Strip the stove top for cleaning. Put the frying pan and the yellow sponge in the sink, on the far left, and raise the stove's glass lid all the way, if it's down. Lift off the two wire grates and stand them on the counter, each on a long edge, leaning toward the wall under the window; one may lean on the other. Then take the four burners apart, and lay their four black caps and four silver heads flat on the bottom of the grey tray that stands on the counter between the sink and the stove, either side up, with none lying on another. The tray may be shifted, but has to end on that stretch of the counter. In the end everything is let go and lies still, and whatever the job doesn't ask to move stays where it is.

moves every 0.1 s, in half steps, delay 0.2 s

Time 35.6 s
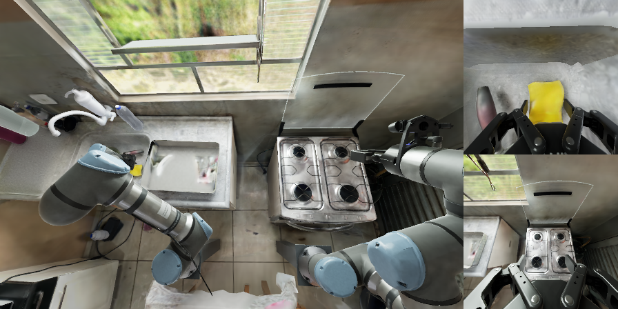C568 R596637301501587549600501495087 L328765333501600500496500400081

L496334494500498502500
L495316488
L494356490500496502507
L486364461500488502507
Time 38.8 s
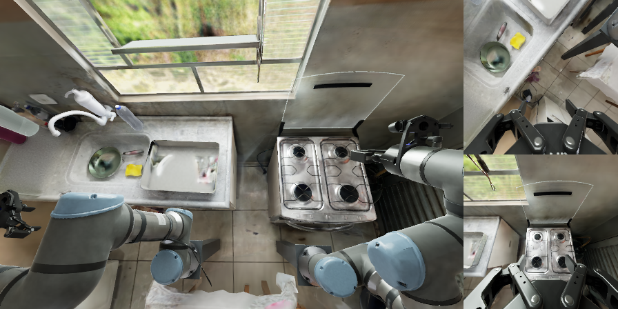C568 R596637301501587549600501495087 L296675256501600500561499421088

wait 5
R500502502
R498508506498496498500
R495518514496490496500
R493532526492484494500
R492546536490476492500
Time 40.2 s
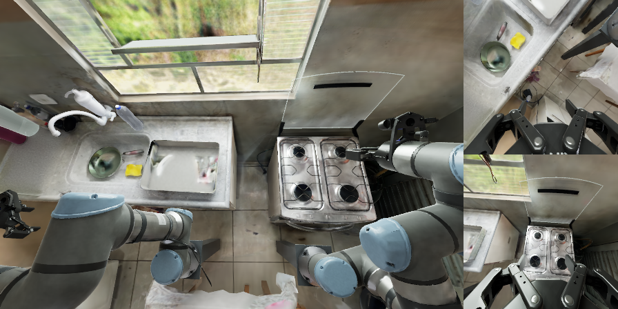C568 R595642305500589546600498505087 L297675256500600500561500421088

R495618568481446487500
R499632570479440487500
R503644568478436489500
R507654566478434491500
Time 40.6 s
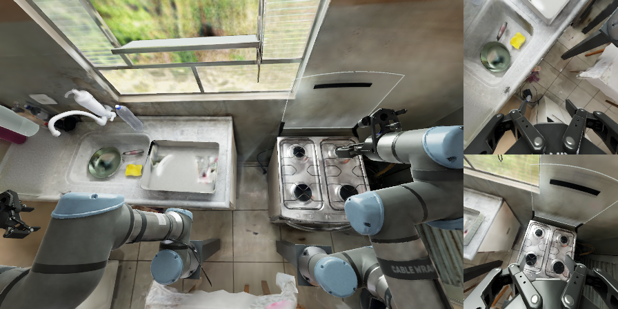C568 R595653313497592538597493525087 L297675256500600500561500421088

R511664561480430495500
R516672555482428497500
R518678547484426501500
R522682539486426503500
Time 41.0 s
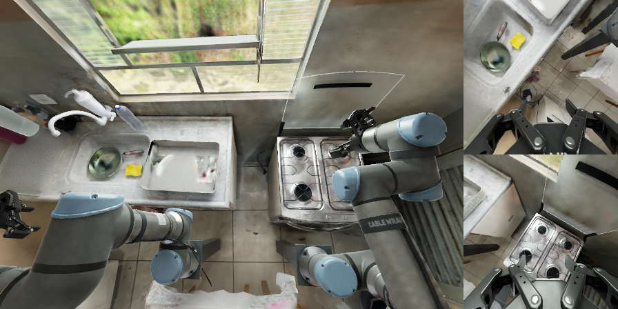C568 R595671321491596528586493551087 L297675256500600500561500421088

R525682529488428507500
R527682521492428510500
R528680511493430512500
R528676503497432514500
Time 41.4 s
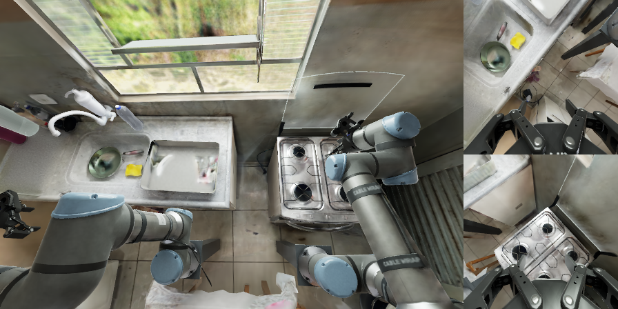C568 R597693326483597518566497575087 L297675256500600500561500421088

R528670495499436516500
R527662487501438518500
R525654481503444518500
R521642477505448518500
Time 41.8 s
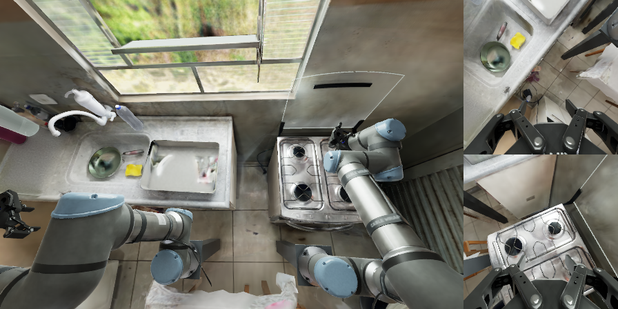C568 R601714327474596510542502591087 L297675256500600500561500421088

R519630475505452518500
R515614473507458516500
R513600475507464516500
R511582476507470514500
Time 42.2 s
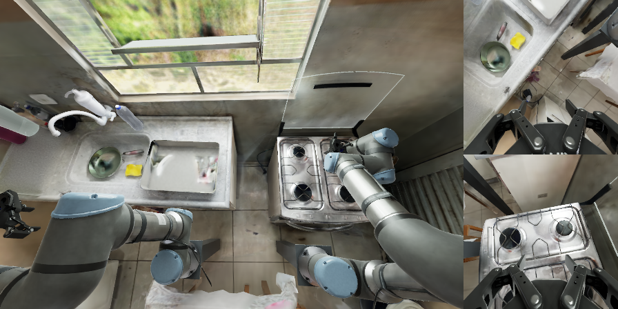C568 R604731325465594505520503598087 L297675256500600500561500421088

R509566480506476510500
R507546484504484508500
R504530490502490504500
R502518494502494502500
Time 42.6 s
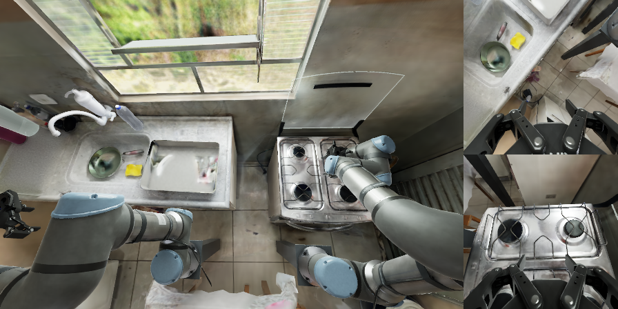C568 R605742322459591502507501600087 L297675256500600500561500421088

R500510496
R500506498
hold
hold
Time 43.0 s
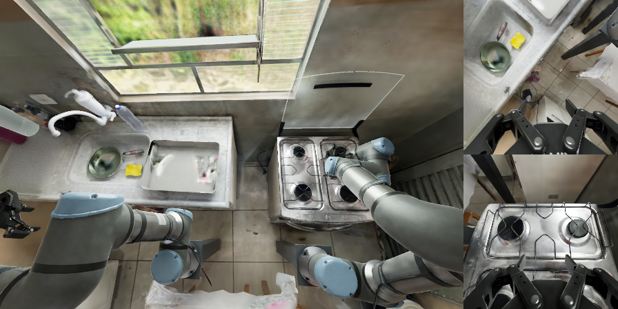C568 R605744322458591502504500600087 L297675256500600500561500421088

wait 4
R494510502
R490520502
R488526501
R484532501
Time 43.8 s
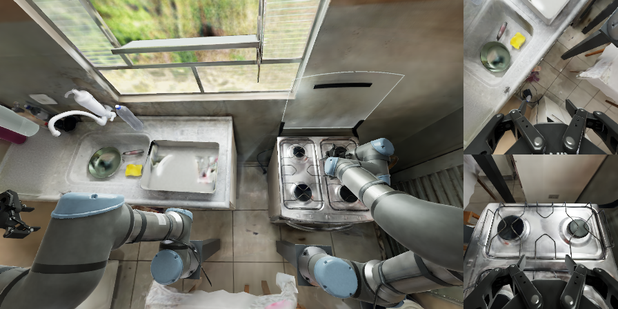C568 R605745321458591502503500600087 L297675256500600500561500421088

R482536503
R482536503
R482538503
R482540503
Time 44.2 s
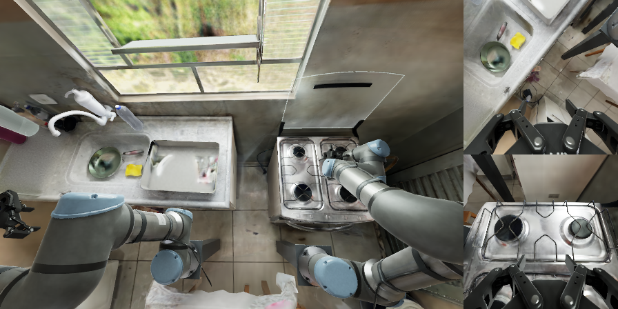C568 R604749322458591502503500600087 L297675256500600500561500421088

R482536503
R482538503
R480540503500502500500
R482536501
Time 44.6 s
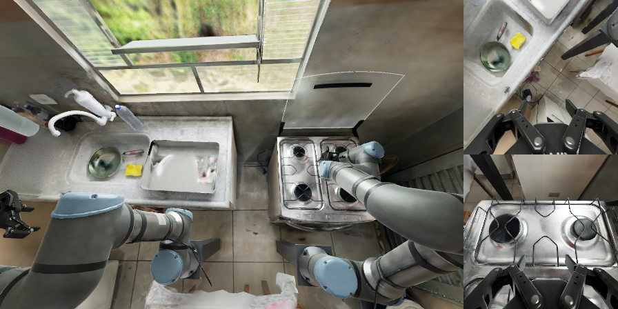C568 R602753322458591502503500600087 L297675256500600500561500421088

R488526501
R492516500
R496508500500500500460
R496504500500500500460
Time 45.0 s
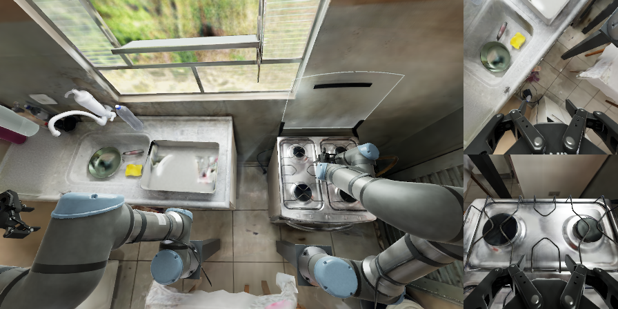C568 R600758322458591502504500600087 L297675256500600500561500421088

R498502500500500500460
hold
R498500500500500500460
R500500500500500500460
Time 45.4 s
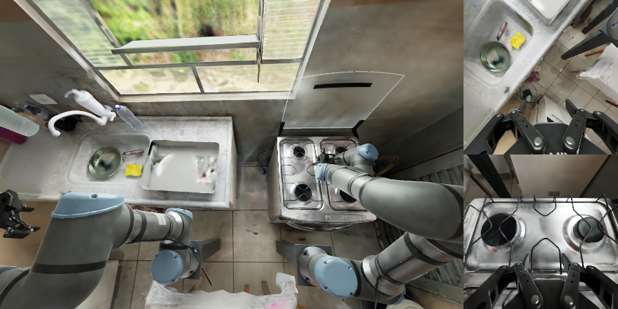C568 R599758322458591502504500600067 L297675256500600500561500421088

R500500500500500500460
R500500500500500500460
hold
hold
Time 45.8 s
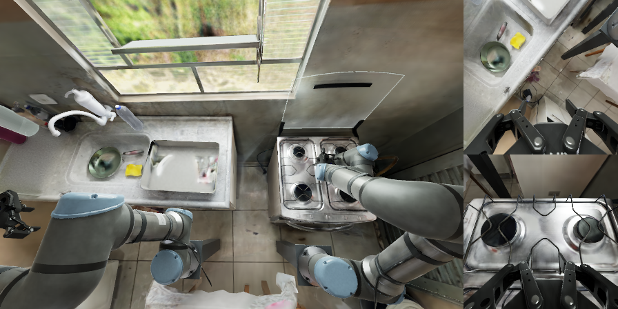C568 R599758322458591502504500600061 L297675256500600500561500421088

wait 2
R496486500498500492490
R494472500499500482490
R488448499497500468490
R484428501498500456490
R478414503498500446490
R472408503499500440490
R464406502499500436490
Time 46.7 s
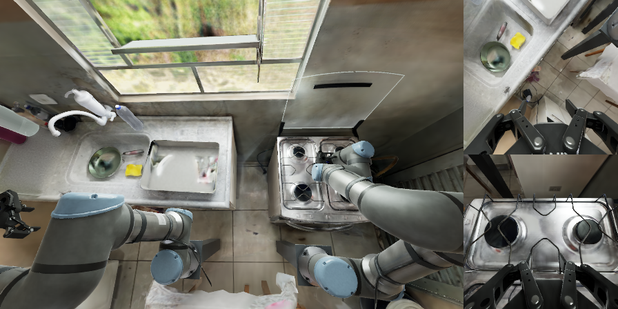C568 R598754322469595501504501600061 L297675256500600500561500421088

R460406502499500436490
R452408504499500434490
R448410504499500436490
R442414505499500434490
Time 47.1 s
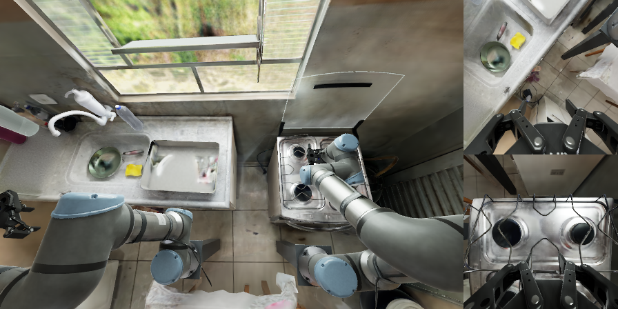C568 R594743322494600499504501600061 L297675256500600500561500421088

R436418505501500434490
R430420505501500434490
R426420507501500434490
R422412507501498436490
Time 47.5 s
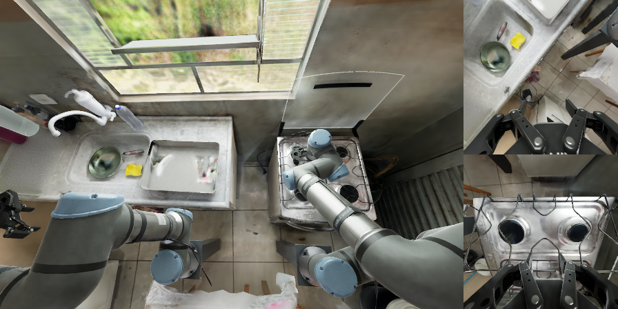C568 R587733322522598498505501600061 L297675256500600500561500421088

R418406508501498436490
R411386510501496438490
R405370512501496438490
R393364527502486450490
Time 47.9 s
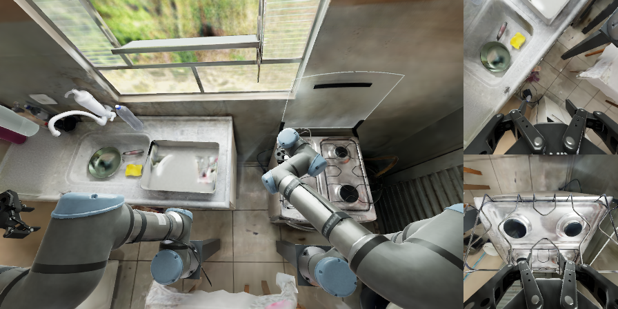C568 R578724323547588497505501600061 L297675256500600500561500421088

R382366541502476462490
R406398536501478476490
R400406546503470486490
R394410553502464492490
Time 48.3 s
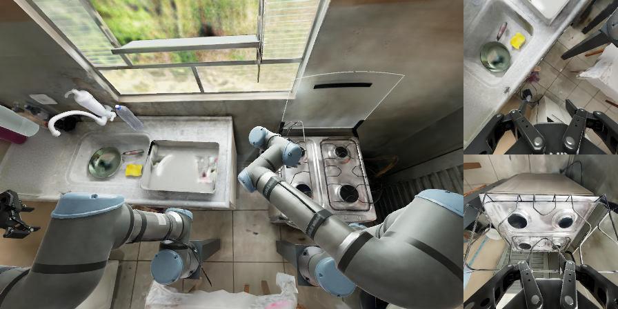C568 R566708326565576500500500600061 L297675256500600500561500421088

R379404563502458496490
R369400570502452498490
R395420555502462498490
R393420557502462498490
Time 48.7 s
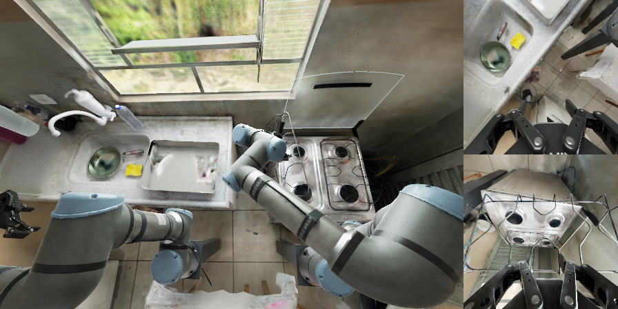C568 R553697332568573510486500599061 L297675256500600500561500421088

R389416559502460498490
R377408565502456498490
R369402570502454498490
R377408565500456498490
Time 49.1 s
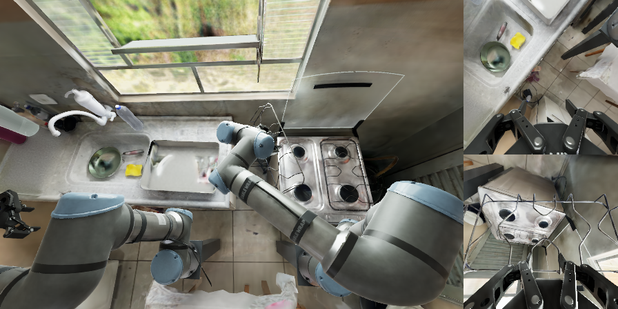C568 R539688339566572522469499595061 L297675256500600500561500421088

R389416559500460500490
R420440543500472500490
R449460528500482500490
R471476517502490500490
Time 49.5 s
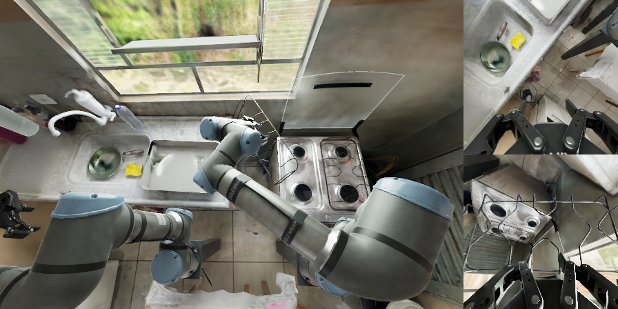C568 R525677347561572534452499588061 L297675256500600500561500421088

R486486509
R492492506
R496494504
R498496502
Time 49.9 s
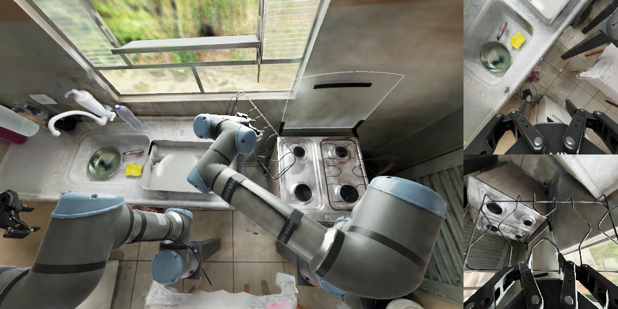C568 R520673349559571537448499585061 L297675256500600500561500421088

hold
hold
hold
hold
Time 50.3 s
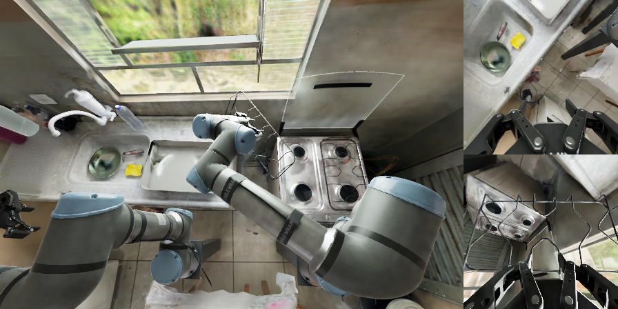C568 R519673349559571538447499585061 L297675256500600500561500421088

R494502504
R475504515498494502490
R444506534496486504490
R409510556494476506490
R371514576492466506490
R338518597492456508490
R307522612492448508490
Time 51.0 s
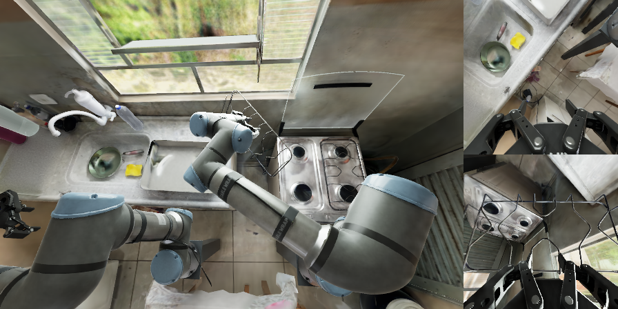C568 R514673353556573540443499582061 L297675256500600500561500421088

R284524623494440506490
R268526628498434506490
R319522598498448504490
R313522598502446502490
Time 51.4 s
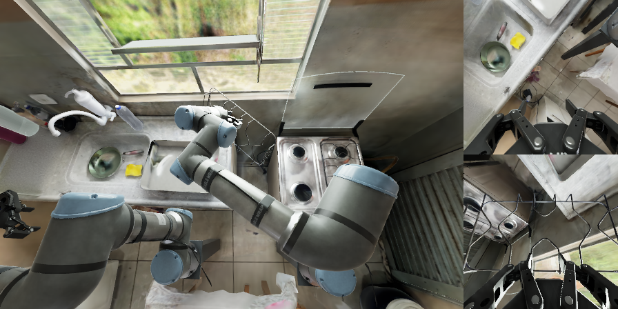C568 R492675366545576548427499569061 L297675256500600500561500421088

R309524598504442500490
R295526603506438498490
R287528603510434496490
R294528597512434495490
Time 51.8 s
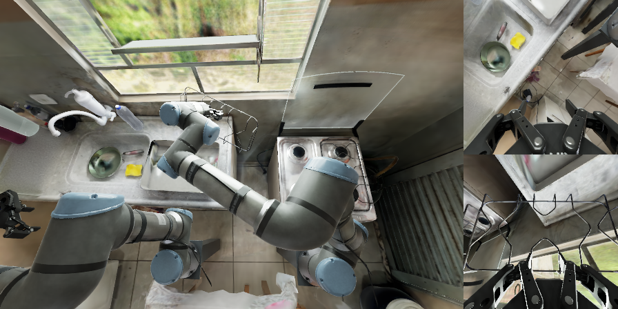C568 R468678379531576557413498549061 L297675256500600500561500421088

R308526588514438493490
R331524575516444493490
R355522562516452493490
R386520547514462495490
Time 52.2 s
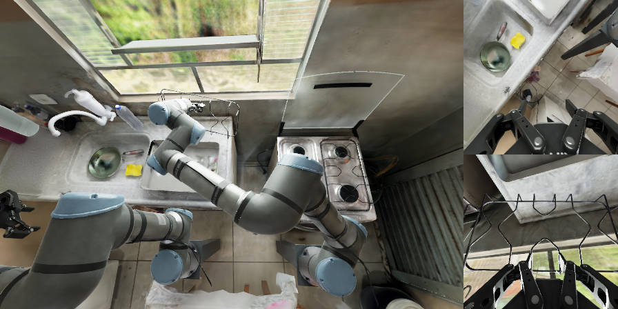C568 R444681391515573567403498524061 L297675256500600500561500421088

R416516532510472494490
R447512520506482496490
R469508511504490498490
R484506505
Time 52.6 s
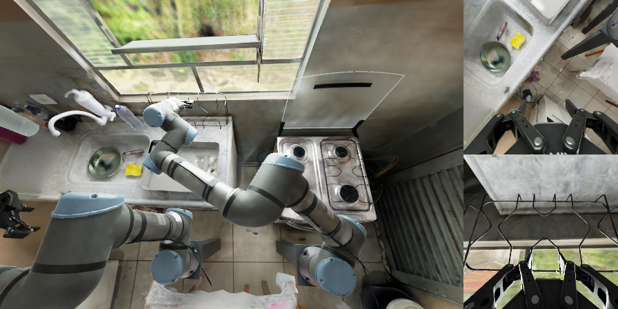C568 R429683397505568573400500507061 L297675256500600500561500421088

R492504502
R496504502
R498504500
hold
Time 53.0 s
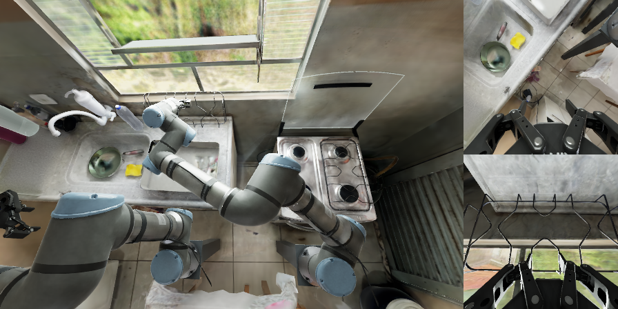C568 R426683398503567574400500504061 L297675256500600500561500421088

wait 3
R502512506
R501522512
R501532516
R501528516
R501530518
